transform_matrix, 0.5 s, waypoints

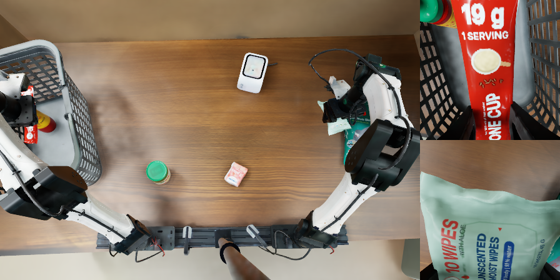R 376 -386 89, -3 1 -100, 22 -97 -1, 65. L 304 508 273, 14 14 -98, 14 -98 -12, 27. Camera 37 37 912, 31 0 -95, -1 -100 0
right matrix: 0.974 0.224 -0.030 0.376 0.225 -0.974 0.006 -0.386 -0.028 -0.012 -1.000 0.089; gripper: 0.065
left matrix: 0.981 0.141 0.136 0.304 0.123 -0.983 0.135 0.508 0.153 -0.116 -0.981 0.273; gripper: 0.027

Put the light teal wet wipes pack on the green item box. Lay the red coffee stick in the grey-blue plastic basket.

right matrix: 1.000 0.026 -0.011 0.367 0.026 -1.000 0.010 -0.483 -0.011 -0.010 -1.000 0.086; gripper: 0.064
left matrix: 0.990 0.138 -0.025 0.302 0.137 -0.990 -0.018 0.508 -0.027 0.014 -1.000 0.131; gripper: 0.025
